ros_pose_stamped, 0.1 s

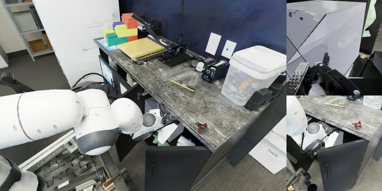R 719 95 127, 50 23 -83, -83 -12 -54, 78. Camera 291 -361 984, 39 63 -67, 85 -52 0
pose: {position: {x: 0.7195, y: 0.0948, z: 0.1267}, orientation: {x: -0.737, y: 0.611, z: -0.125, w: 0.262}}
gripper: {position: 0.0779}

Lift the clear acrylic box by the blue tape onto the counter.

pose: {position: {x: 0.6932, y: 0.0925, z: 0.1296}, orientation: {x: -0.745, y: 0.621, z: -0.093, w: 0.223}}
gripper: {position: 0.0674}
